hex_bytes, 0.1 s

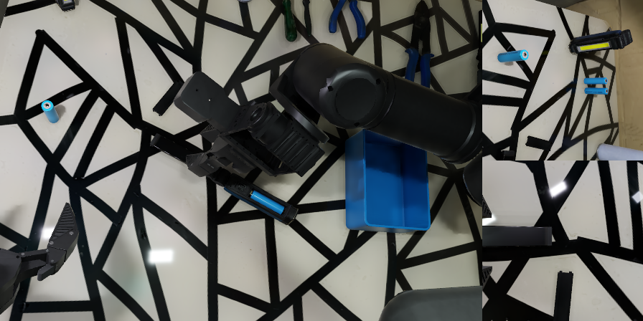R 103 768 210, -28 95 14, 47 1 88, 43. L -143 682 114, 17 58 79, 97 2 -22, 108. Camera 853, 21 95 24, 98 -22 0

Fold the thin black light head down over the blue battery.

8147DC81D8027F77F29C5800800800800800800000
